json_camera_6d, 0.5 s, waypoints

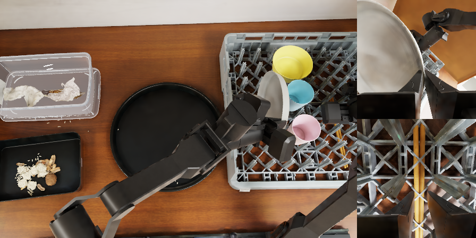R 503 -2 908, -1 21 98, 100 -1 1, 16. L 239 9 691, 88 -19 44, 48 44 -76, 2. Camera 905, 0 -37 -93
{"right": {"position": [0.503, -0.002, 0.908], "rotation": [-0.009, -0.978, 0.210, 1.000, -0.008, 0.008], "gripper": 0.016}, "left": {"position": [0.239, 0.009, 0.691], "rotation": [0.047, -0.877, -0.478, 0.481, 0.440, -0.759], "gripper": 0.002}}

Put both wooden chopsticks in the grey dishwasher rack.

{"right": {"position": [0.503, -0.027, 0.842], "rotation": [-0.008, -0.983, 0.183, 1.000, -0.009, -0.009], "gripper": 0.016}, "left": {"position": [0.241, 0.031, 0.746], "rotation": [0.055, -0.878, -0.475, 0.490, 0.438, -0.753], "gripper": 0.000}}
